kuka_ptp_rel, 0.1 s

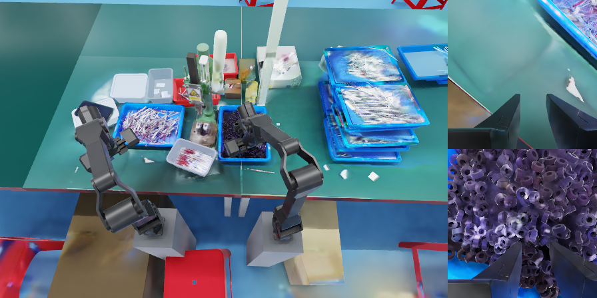R joints 22 98 61 -40 0 -4, 319 -99 50, 22 10 -97, 43 -90 1, 23. L joints 32 74 60 -61 -3 -9, 216 374 139, 20 17 -97, 66 -75 0, 21. Camera -176 -29 941, 47 2 -88, 4 -100 0

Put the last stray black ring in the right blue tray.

R: PTP_REL {A1 -0.91, A2 -2.53, A3 0.04, A4 -3.98, A5 -0.52, A6 -8.51}
R: GRIP(23.4)
